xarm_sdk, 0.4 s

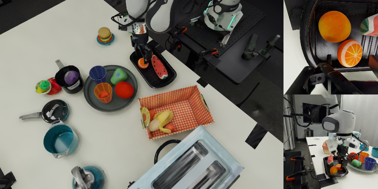R 451 -104 57, 7 16 -98, 15 97 17, 68. Camera 849 324 811, -31 -34 -89, -73 68 0
arm.set_servo_cartesian([450.5, -104.3, 57.0, 170.1, 2.6, 170.8])
arm.set_gripper_position(651)

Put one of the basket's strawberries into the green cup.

arm.set_servo_cartesian([455.9, -35.6, 160.4, 173.5, 10.8, 187.0])
arm.set_gripper_position(462)
